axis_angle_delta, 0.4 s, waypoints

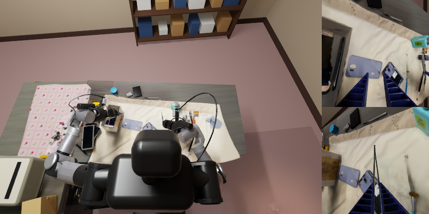R 384 -60 122, 56 49 -67, 5 -83 -56, 12. L 427 250 167, 40 -50 -76, 5 -82 57, 28. Camera -27 -39 1243, 43 0 -90, 0 -100 0

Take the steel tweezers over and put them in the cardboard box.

right position: -0.3 3.9 3.7; rotation: 0.97 0.25 -0.03 25.4; gripper: 0.0
left position: -1.7 -6.2 1.5; rotation: -0.93 -0.05 0.37 24.6; gripper: 2.9
